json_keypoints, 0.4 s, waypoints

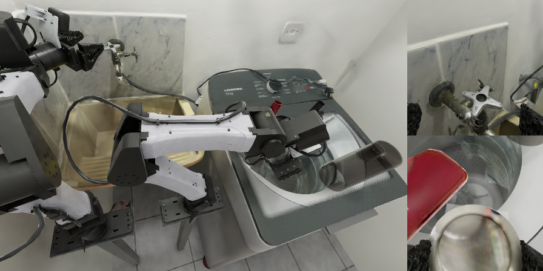R 4 -395 391, 14 -64 -76, -99 -10 -10, 71. L 411 85 534, 68 -73 -2, -73 -68 -6, 79. Camera -185 -32 820, 57 -29 -77, -29 -95 14
{"right": {"points": [-12.2, -318.2, 481.4, 49.4, -390.6, 395.2, -40.4, -399.5, 386.3]}, "left": {"points": [329.2, 172.3, 535.8, 374.9, 50.9, 530.6, 447.4, 118.5, 536.6]}}

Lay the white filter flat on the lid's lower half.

{"right": {"points": [-33.5, -335.7, 440.3, 14.2, -424.3, 362.1, -71.3, -420.2, 352.7]}, "left": {"points": [338.5, 167.4, 526.7, 375.4, 42.7, 524.6, 453.0, 106.0, 531.3]}}
